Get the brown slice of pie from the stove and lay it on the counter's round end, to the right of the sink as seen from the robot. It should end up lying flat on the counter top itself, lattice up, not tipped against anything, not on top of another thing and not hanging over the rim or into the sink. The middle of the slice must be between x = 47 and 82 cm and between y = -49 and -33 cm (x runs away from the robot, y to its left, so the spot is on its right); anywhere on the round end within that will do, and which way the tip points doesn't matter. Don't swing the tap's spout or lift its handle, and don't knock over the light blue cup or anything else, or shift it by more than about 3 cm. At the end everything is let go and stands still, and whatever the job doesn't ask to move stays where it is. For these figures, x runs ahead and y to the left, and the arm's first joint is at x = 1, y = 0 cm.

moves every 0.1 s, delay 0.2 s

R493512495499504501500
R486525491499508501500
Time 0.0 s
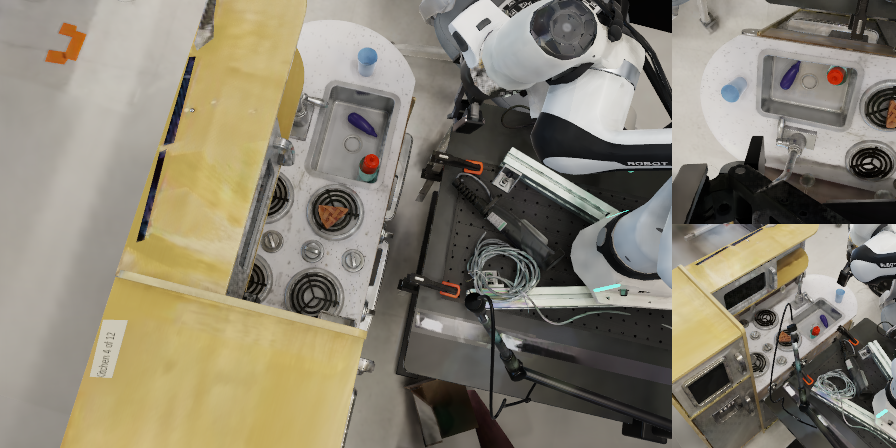C576 R551728367489596525486523404088e658624301

R481532488498510501500
R478539486498513501500
R476542487498515502500
R477539490498515502500
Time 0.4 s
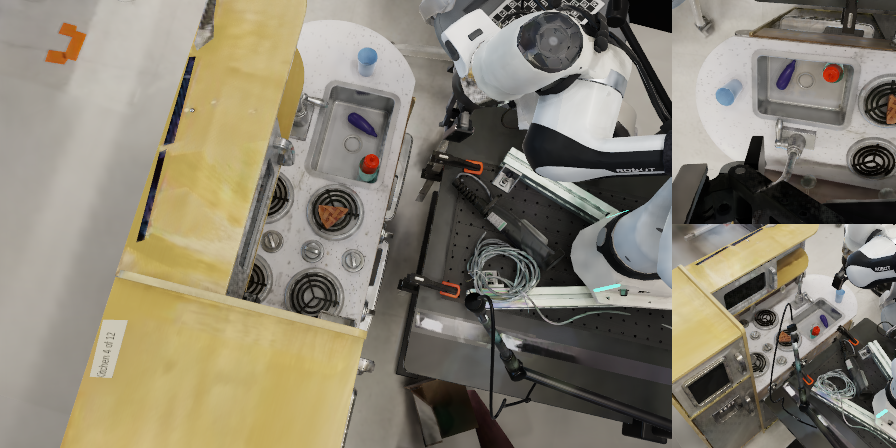C576 R547734364489597524478521405088e652622303

R477539491498516502500
R476539492498517501500
R476535494499516501500
R473537494498517502500
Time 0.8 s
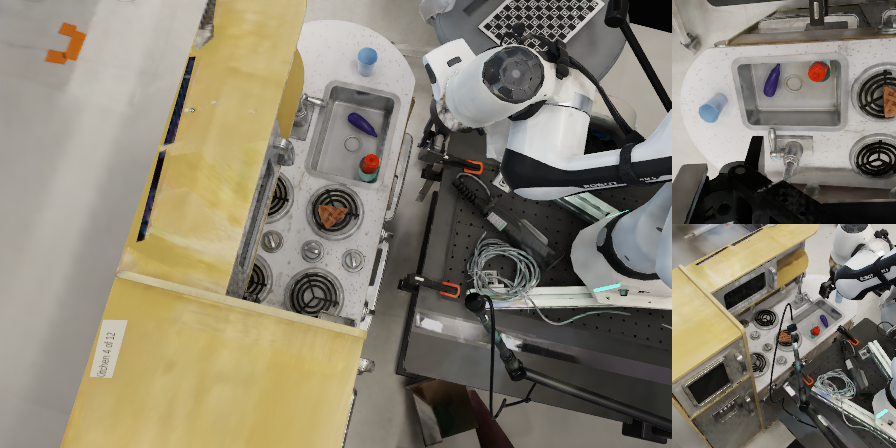C576 R542746359491597522463517409088e639620307

R472538493498518502500
R473537494498517502500
R472539493498518502500
R471540492498519502500
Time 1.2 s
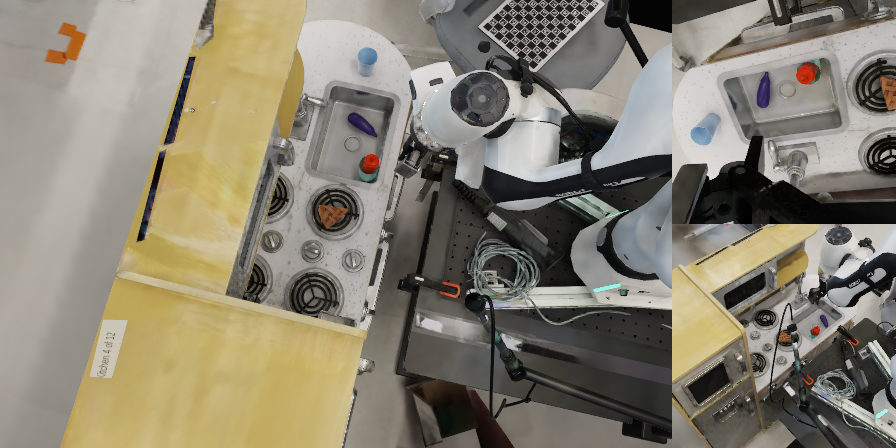C576 R536757355493597521448514416088e626621312

R473538493498517502500
R472540492497518502500
R471542492497519503500
R472539492497518503500
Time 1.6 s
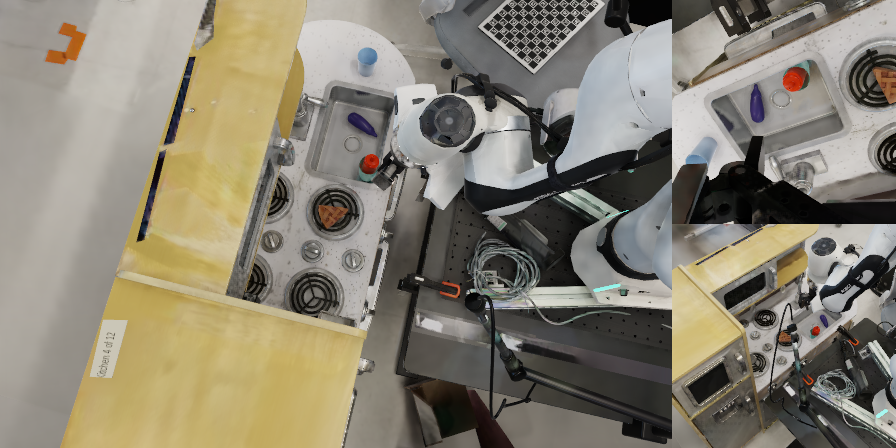C576 R530767352495598520434511426088e613624318

R472541490498517503500
R471543490498518502500
R473540492498517502500
R473543493498517502500
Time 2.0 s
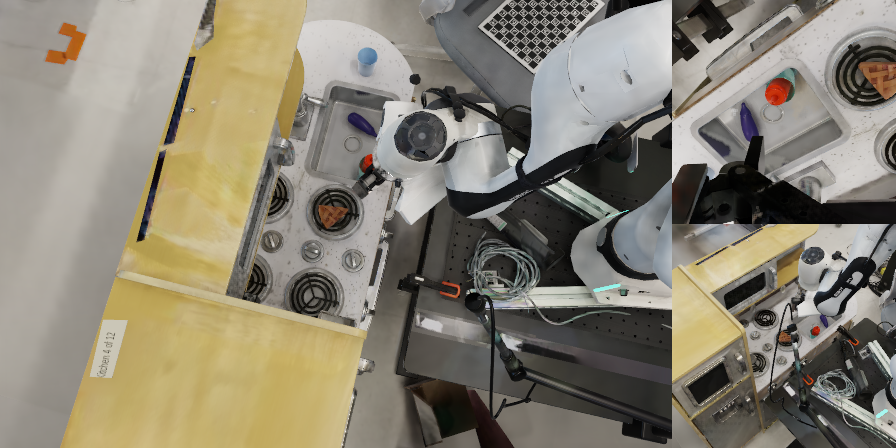C576 R523778348495598517421507439088e601629324

R473544494498516503500
R475542495499515503500
R475544495499515502500
R475546495499515502500
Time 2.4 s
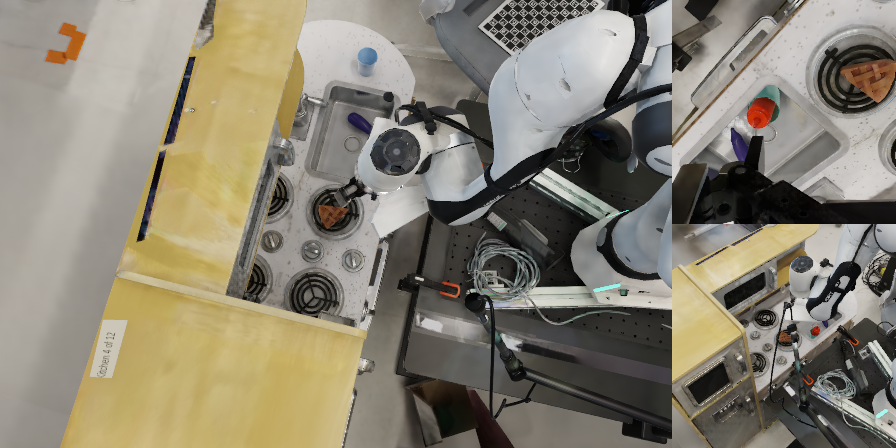C576 R517789345496599515412503453088e590636327

R475543496499514502500
R476546496500512502500
R476547497500510502500
R478545498500508501500
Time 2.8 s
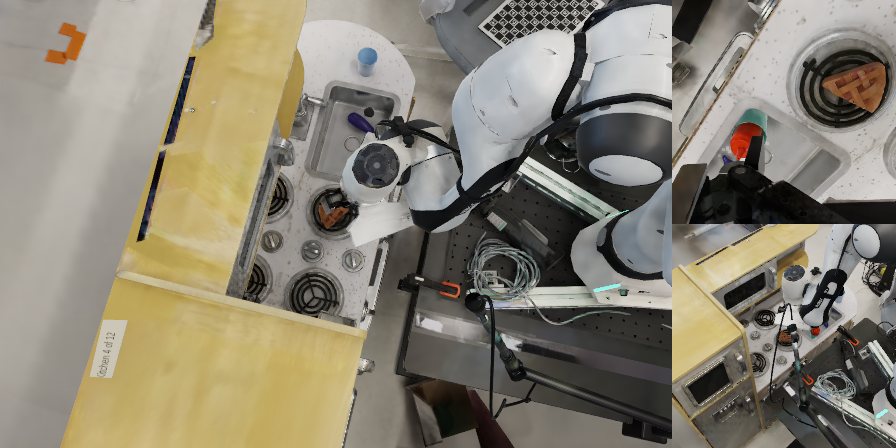C576 R511801342496599513406501466088e579645328

R479543499500505501500
R481539500501504501500
R483535501
R486530501
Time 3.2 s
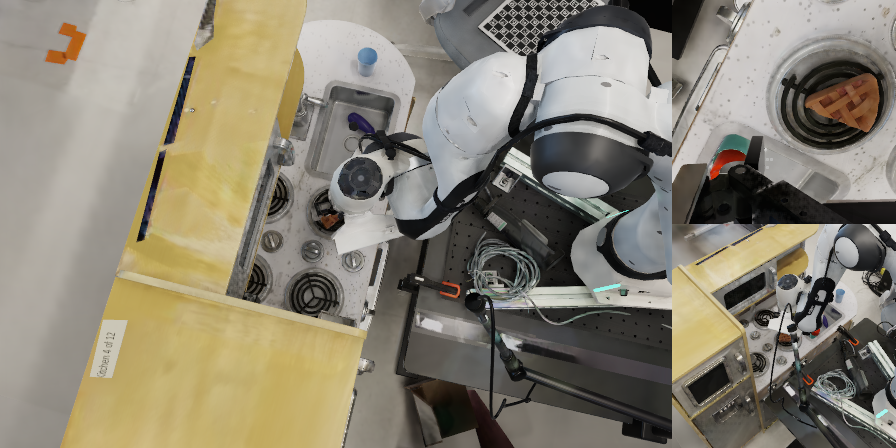C576 R507813341496599512404500471088e571654328

R489521501
R491518502
R493515503
R494514504
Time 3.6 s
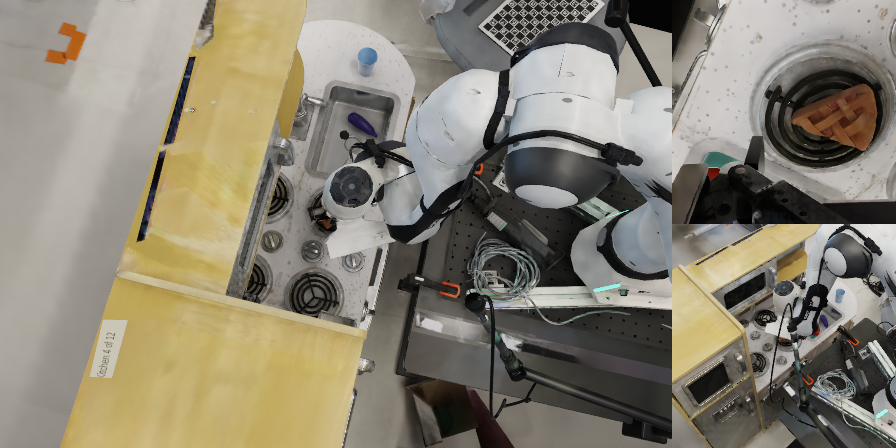C576 R504819340496599513404500472088e566661327

R495514503
R495514502
R495514502
R495513502
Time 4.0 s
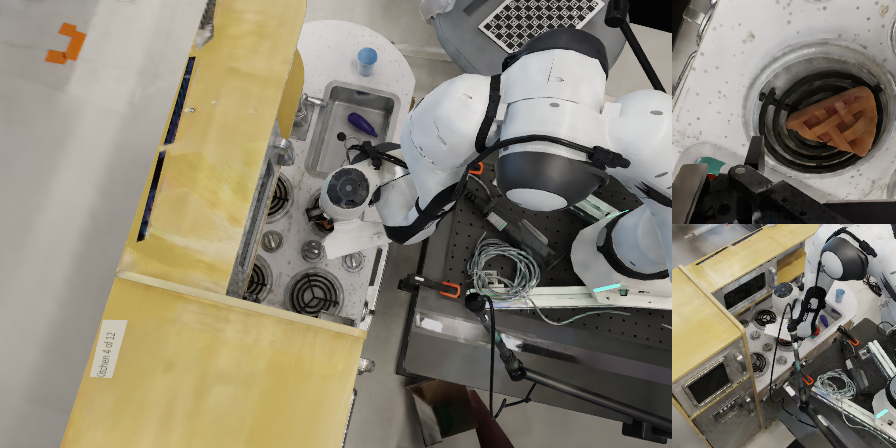C576 R503822341496599513404500472088e565663327

R496510502
R497507502
R497505502
R498504501
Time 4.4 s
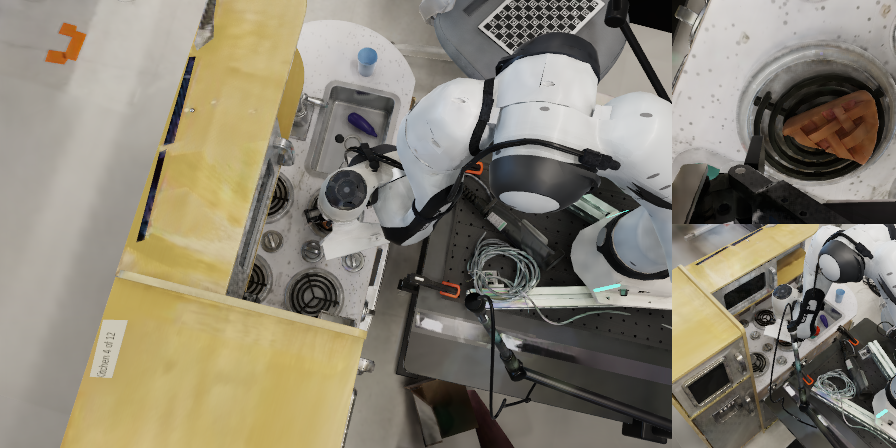C576 R502825341496599513404500472088e564665327

R498503501
R499502500
hold
hold
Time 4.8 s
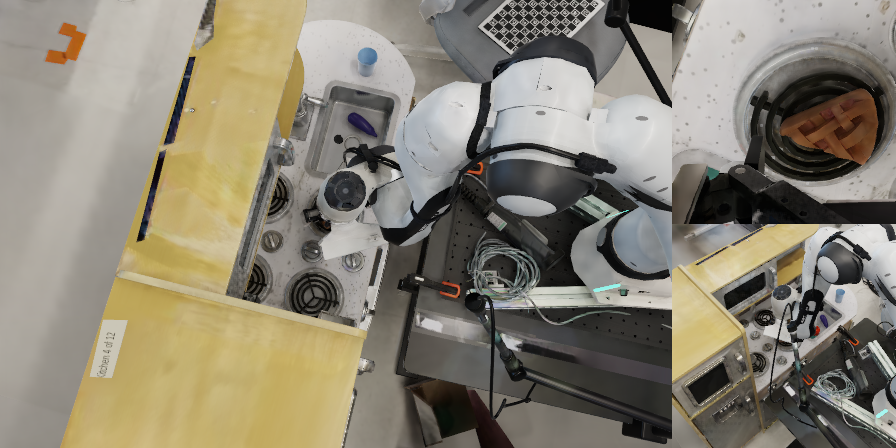C576 R502825341496599514404500473088e563666326

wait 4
R500505500
R500509501
R499512501
R499513501
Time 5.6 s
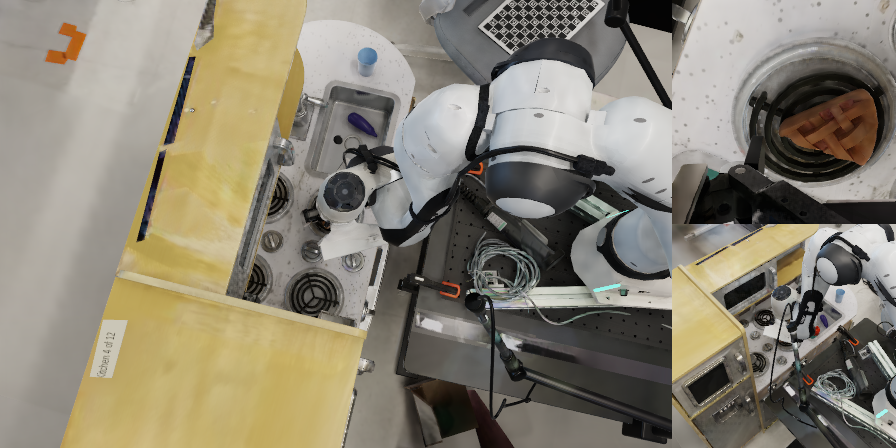C576 R502826341496599514404500473088e562667326

R498513501
R498512501
R497511501
R497509501
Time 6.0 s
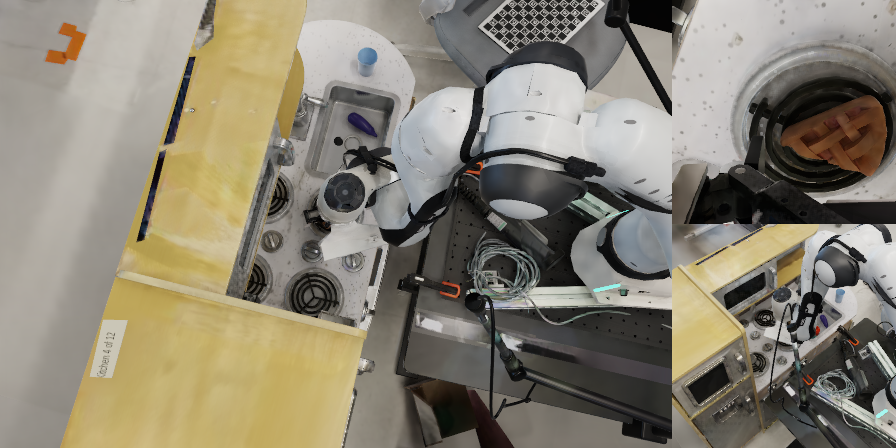C576 R502830342496599513404500473088e561670326

R498506501
R498503500
R499501500
hold
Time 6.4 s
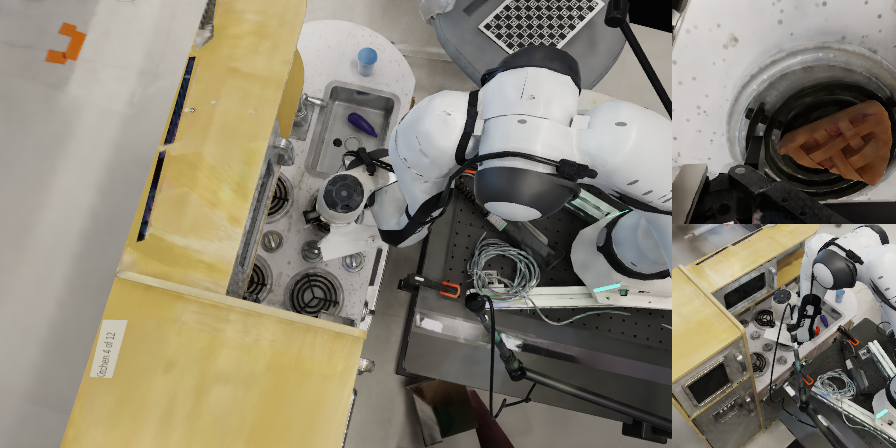C576 R501832342496599513404500473088e561672326

hold
hold
R500501500500500500460
R500501500500500500460
R500501500500500500460
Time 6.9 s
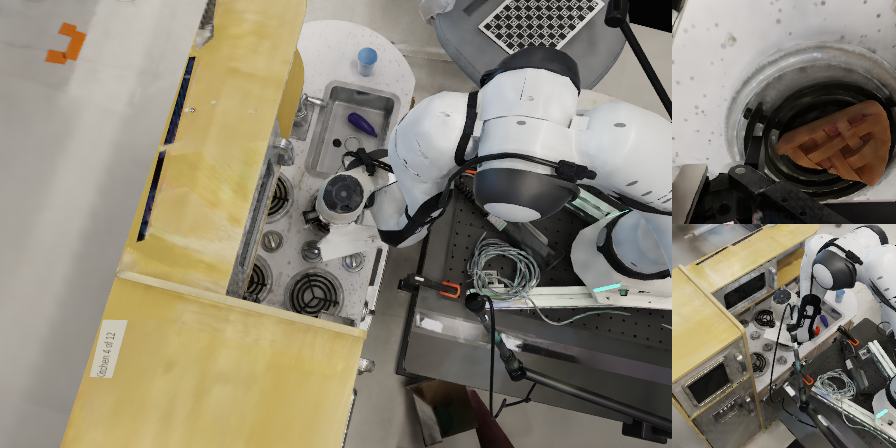C576 R501832342496599514404500473086e560672326

R500500500500500500460
R500500500500500500460
R500500500500500500460
R500500500500500500460
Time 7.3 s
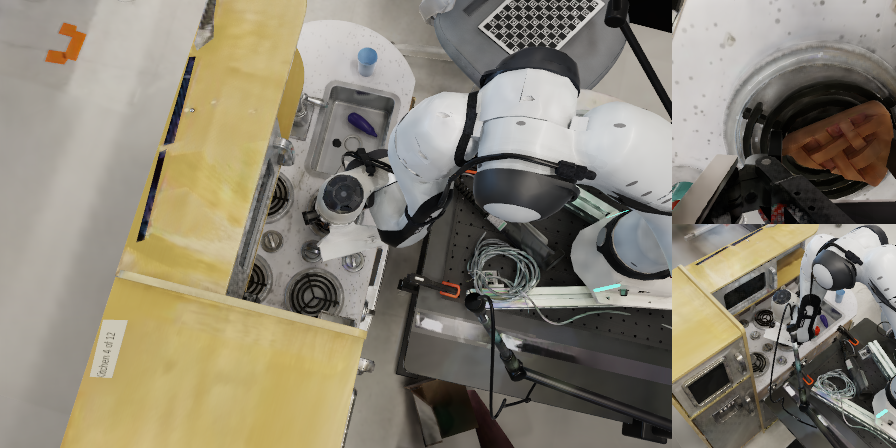C576 R501832342496599514404500473066e560672326

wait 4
R503481502
R505462504
R511445511
R519432517
R523443515
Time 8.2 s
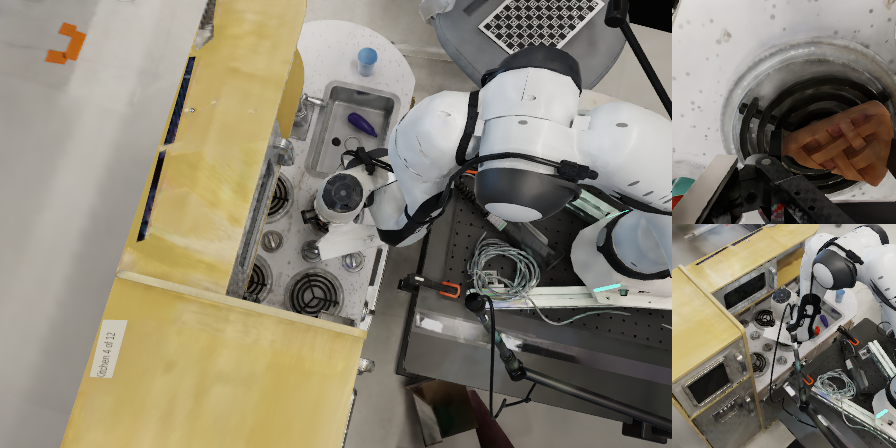C576 R499828343494599514403498474066e562669326

R524459509499499496490
R521476500499498496490
R517487495498498496490
R514491494498498496490
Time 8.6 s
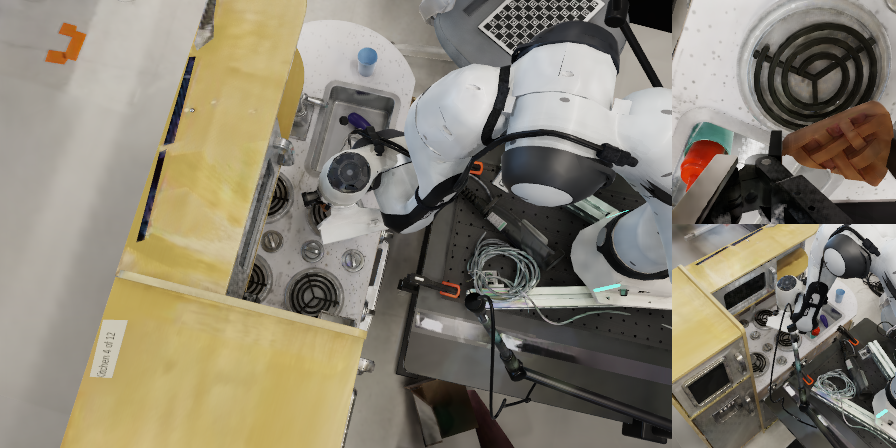C576 R501816348493599515403497475066e567660328

R512491495499498497490
R509490498499498498490
R506491500
R504493501
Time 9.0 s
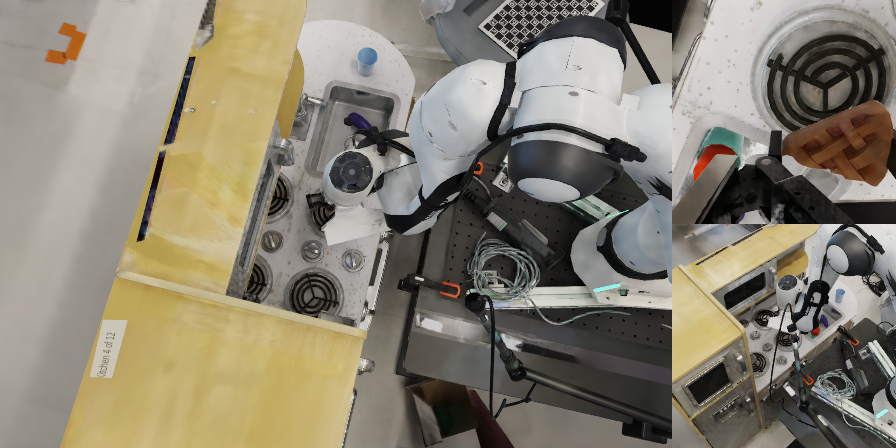C576 R504815346496599513404499474066e568658329

R502497501
hold
R499502500
R498503500
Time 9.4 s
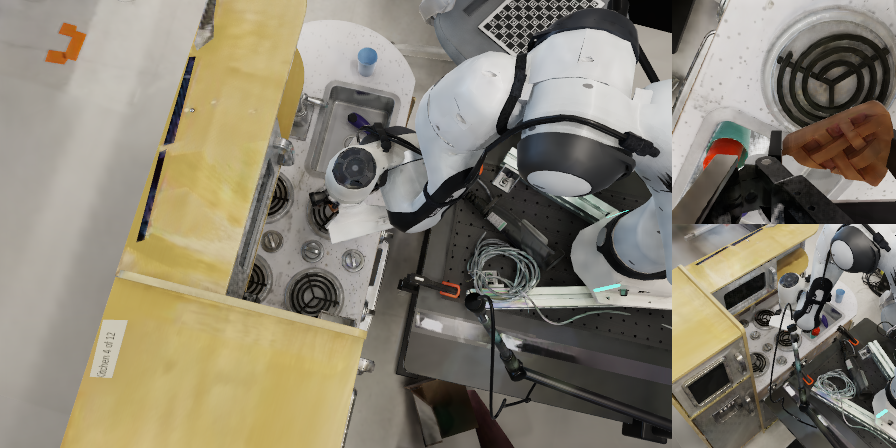C576 R506813347496599513404500473066e570656329

R498503500
R498503500
R498503500
R498503500
R498503500
R498503500
R501503515500498500490
R505503529500495500490
R505502530500495500490
R506502539500494501490
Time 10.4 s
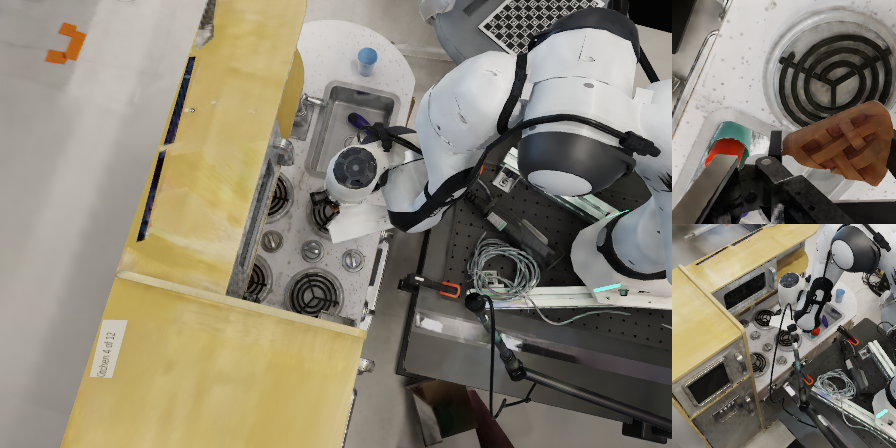C576 R506813348496599513404500472066e571656330

R506502542500494501490
R506502545500492502490
R506502547500491502490
R505502548500491502490
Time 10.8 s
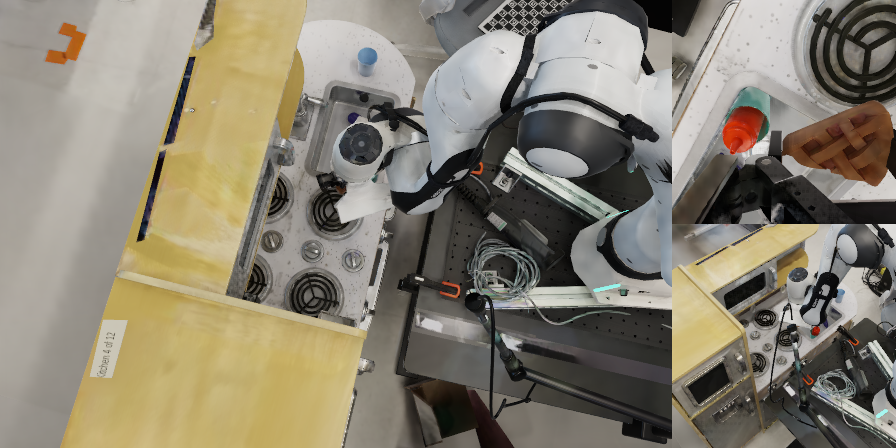C576 R510813360497599513406502467066e573656336

R505503547500490502490
R503503547500490503490
R502503547499489503490
R501503547500489503490
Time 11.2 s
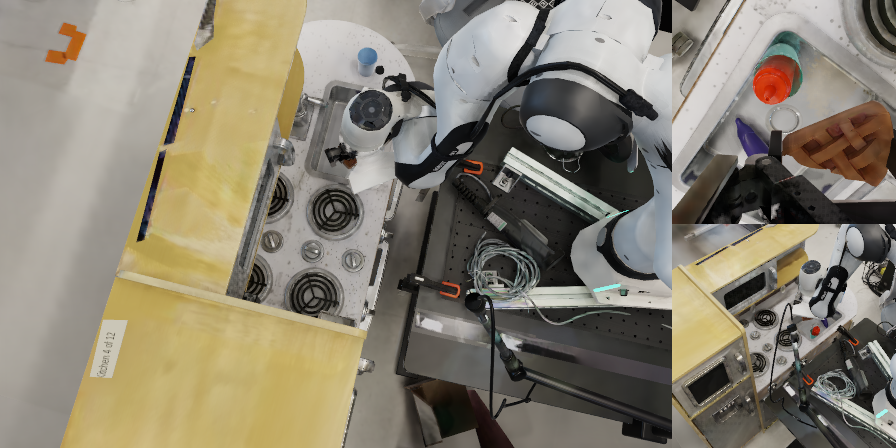C576 R514813375497599513408502461066e576657344

R500503548500489502490
R498504549500489502490
R497504549500489502490
R496504550500489501490
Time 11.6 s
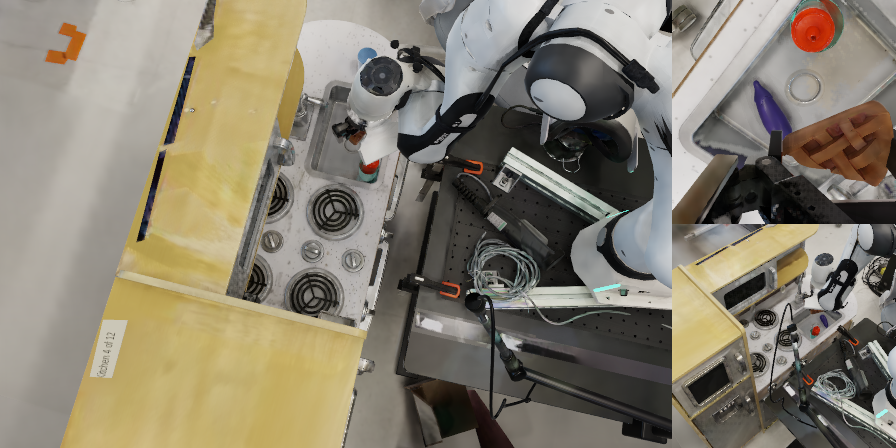C576 R516812389494599512412500452066e581659353

R494504551501490500490
R492504551501490500490
R488505550500490500490
R485506550500490500490
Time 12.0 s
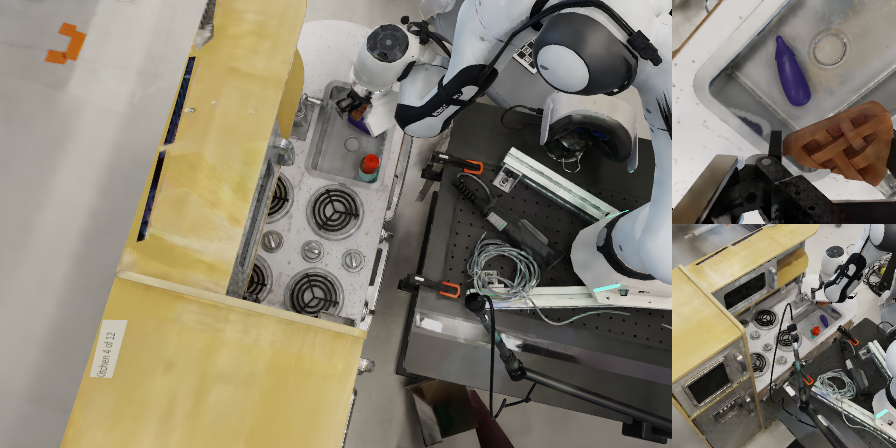C576 R516812404492599511417500444066e586662361

R483506550500491501490
R479507549500492501490
R476507548500492501490
R473507547499493500490
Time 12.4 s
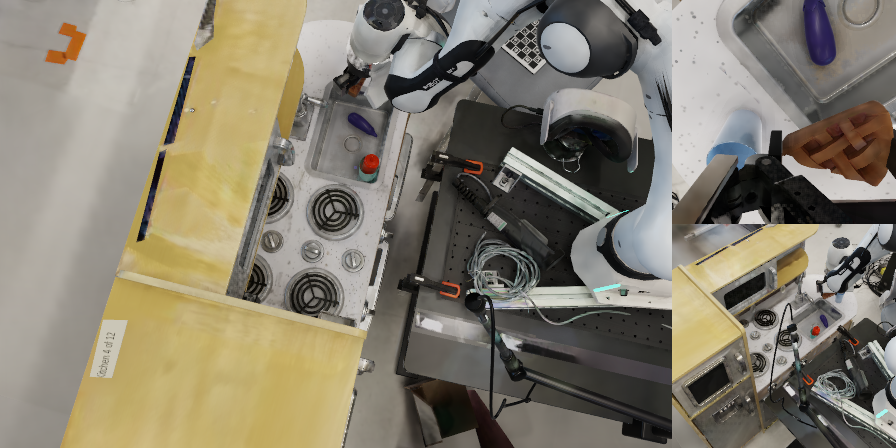C576 R514812418491599511423500437066e590668368

R470509547499493500490
R468511547500493500490
R468513547500494501490
R470524545500496501490
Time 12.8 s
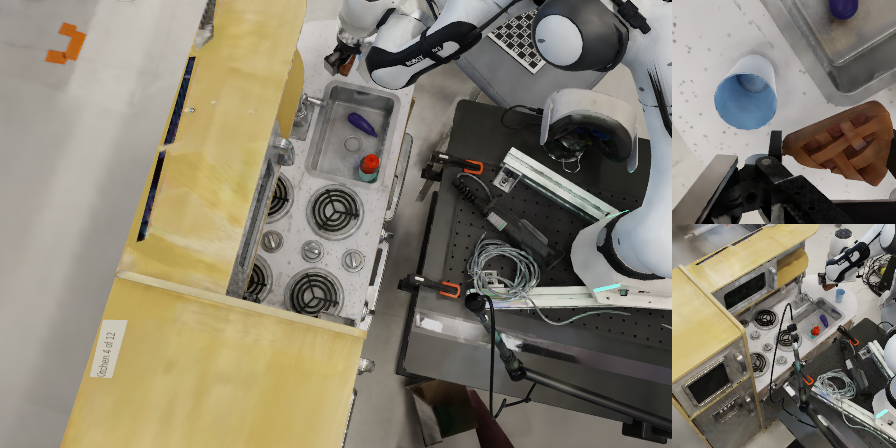C576 R507812430491599510427500431066e590677372

R472533542
R474539540
R479544532
R483543524
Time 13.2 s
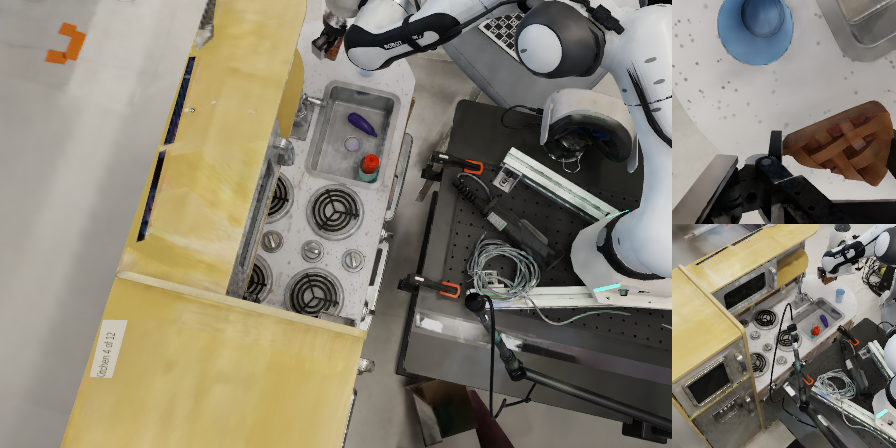C576 R500816440491599508430499429066e588691374

R486539518
R489533514
R492522512
R494517511
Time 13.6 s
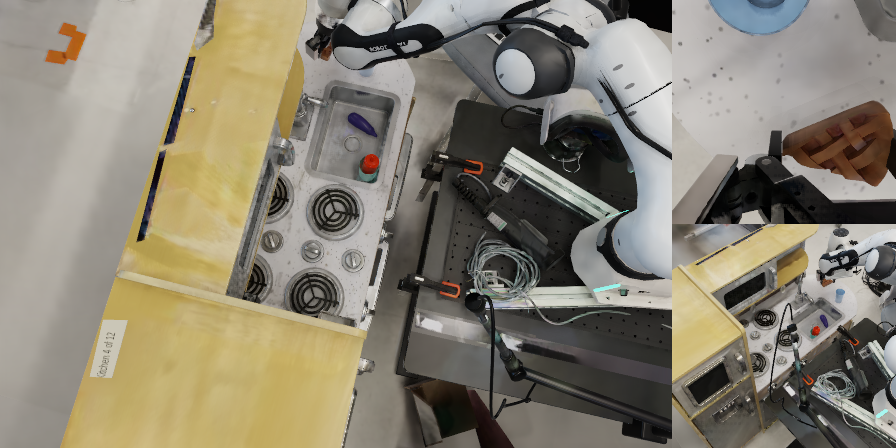C576 R497827444490599508430499429066e585706373

R496514509
R497513507
R497514506
R498514505
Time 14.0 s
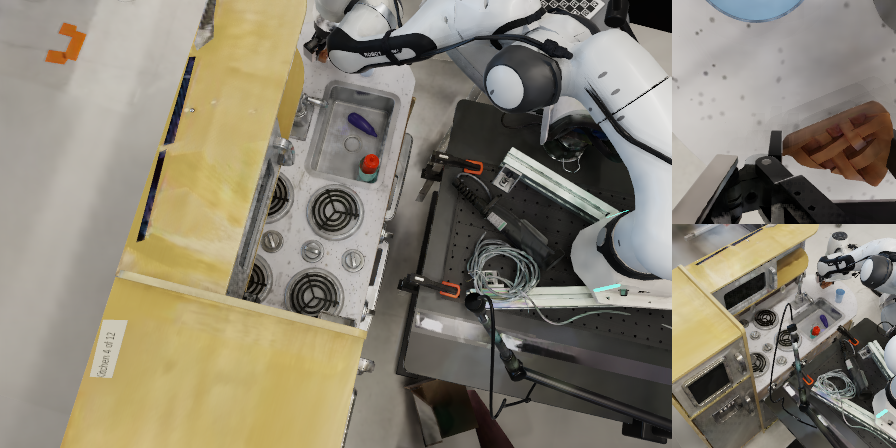C576 R496831446490599508430499429066e584713372

R498514504
R499513504
R499510504
R499507504
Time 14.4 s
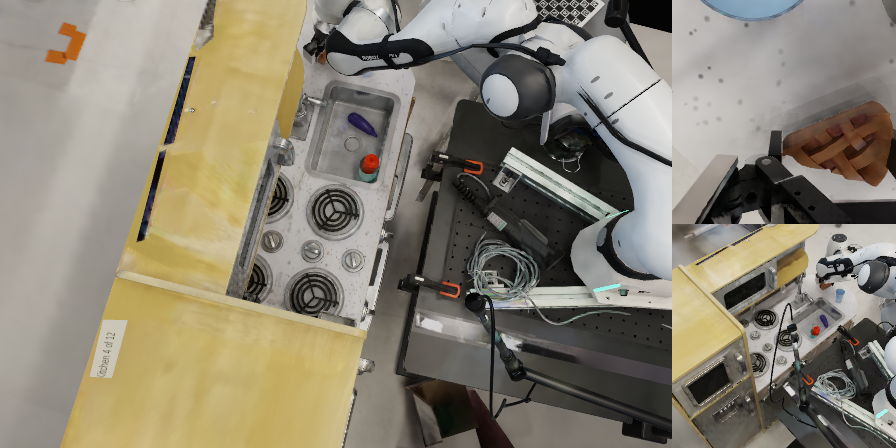C576 R496834446490599508430499429066e584717370

R499505504
R499504504
R499503503
R500503502
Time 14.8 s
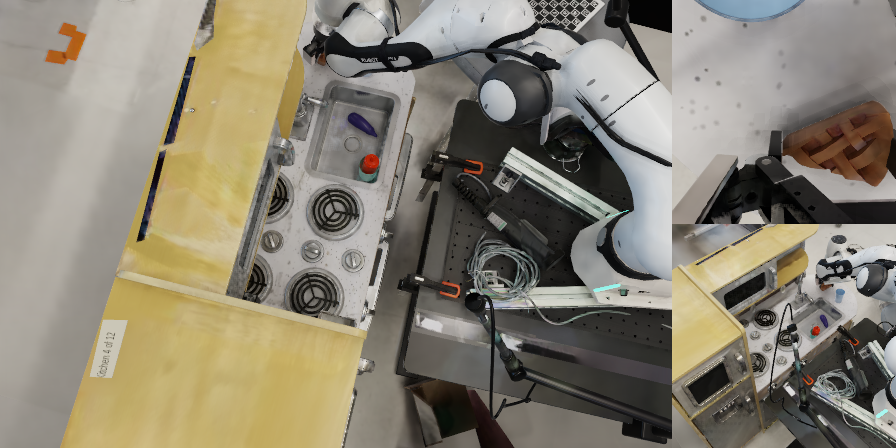C576 R496835447490599509430499429066e583720370

R500503502
R501502501
hold
hold
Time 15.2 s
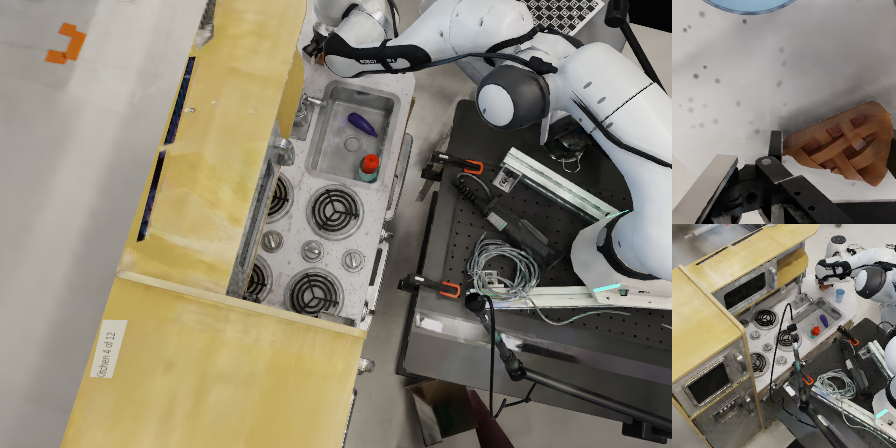C576 R495836447490599509430499429066e583722369

hold
hold
R501500500500500500520
R501500500500500500520
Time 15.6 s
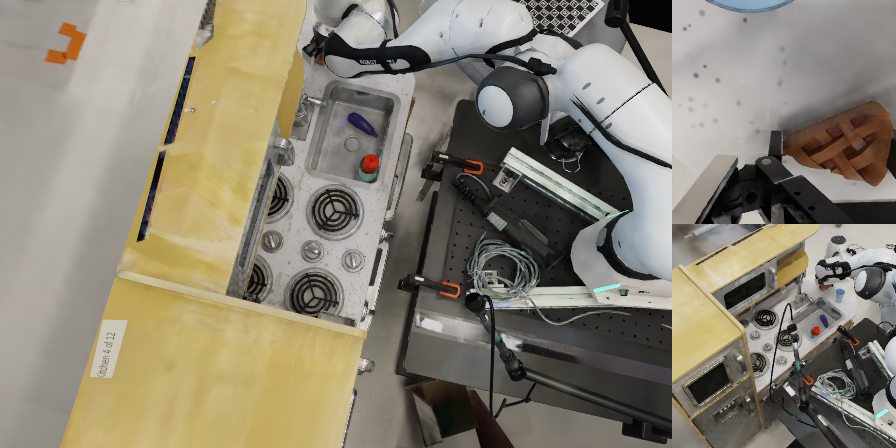C576 R495836447490599509430499429066e583722369

R501500500500500500520
R501500500500500500513
hold
hold
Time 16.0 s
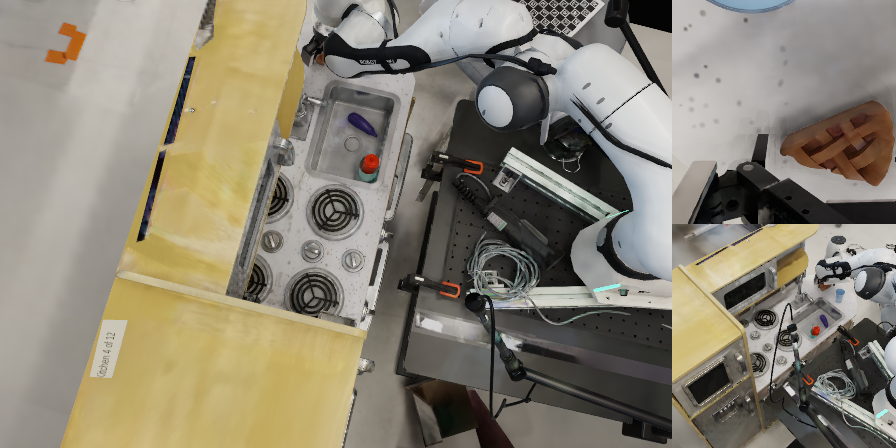C576 R496836447490599509430499429087e583722369

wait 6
R500488500
R500477500
R502457498
R506440496
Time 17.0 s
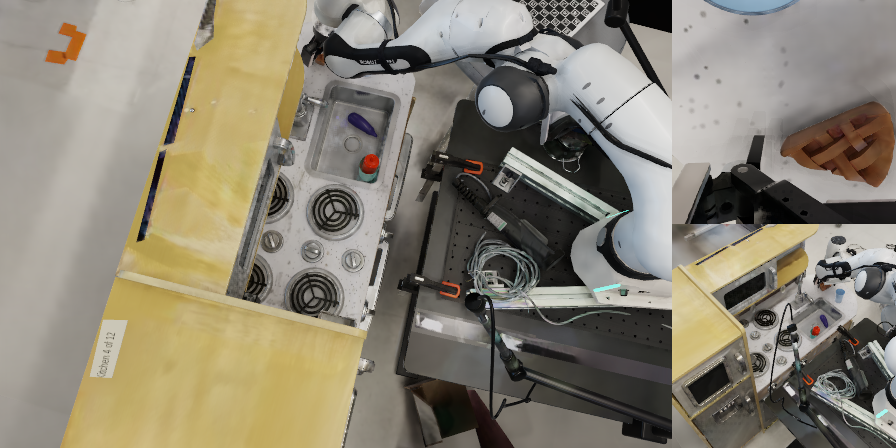C576 R495835447489599510430499428086e583719370

R515431489
R523427482
R524447480499501497500
R522467481499501497500
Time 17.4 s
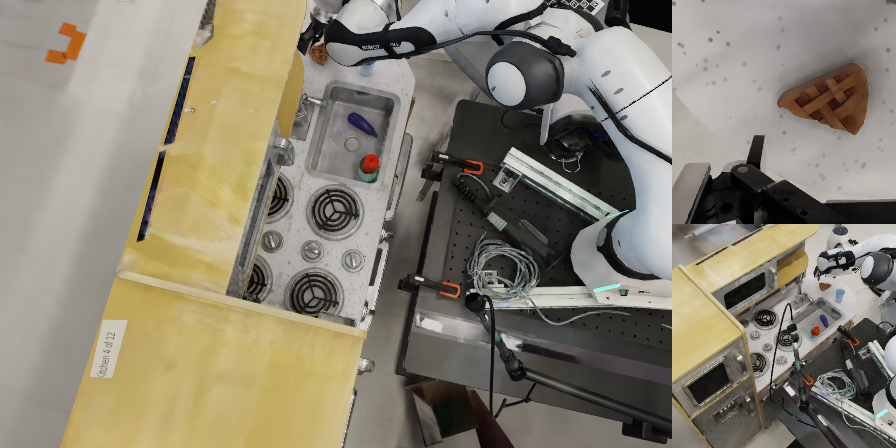C576 R494819448487599510431499428086e585705373

R516485484
R509495488
R503498492
R500497495
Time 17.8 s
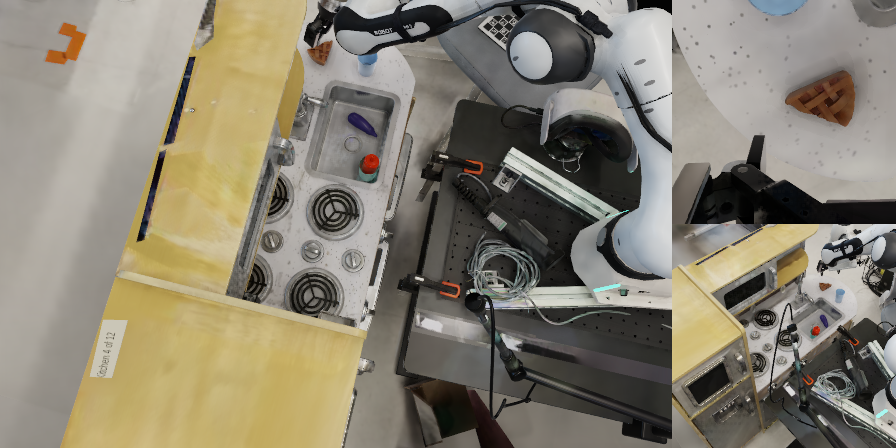C576 R500812445490599509431499428086e587691374

R499494497
R499494500
R499495502
R500497502
